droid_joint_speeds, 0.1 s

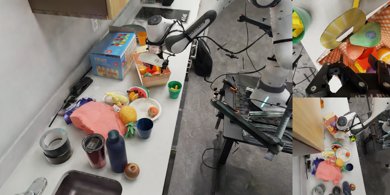R joints 2 24 5 -109 -20 130 120, 623 37 92, 1 -22 -98, 99 -16 4, 63. Camera 378 1057 850, 21 -70 -68, -96 -29 -1

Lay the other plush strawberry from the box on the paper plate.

[-0.01, 0.03, -0.01, -0.01, 0.00, 0.04, -0.01, 0.29]
